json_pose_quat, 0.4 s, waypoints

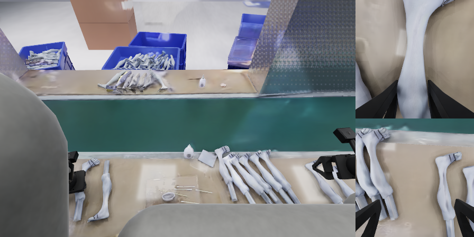R 351 -433 162, 47 2 -88, 7 -100 1, 88. L 342 439 20, 22 4 -97, 21 -98 0, 34. Base. Camera 64 61 686, 69 0 -72, 0 -100 0
{"right": {"position": [0.351, -0.433, 0.162], "rotation": [0.003, -0.970, -0.035, -0.241], "gripper": 0.088}, "left": {"position": [0.342, 0.439, 0.020], "rotation": [0.010, -0.988, -0.104, -0.115], "gripper": 0.034}, "base": [0.000, 0.000, 0.000]}

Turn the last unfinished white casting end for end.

{"right": {"rotation": [0.002, -0.970, -0.035, -0.241], "gripper": 0.090}, "left": {"position": [0.343, 0.430, 0.030], "rotation": [0.002, -0.988, -0.100, -0.118], "gripper": 0.000}}
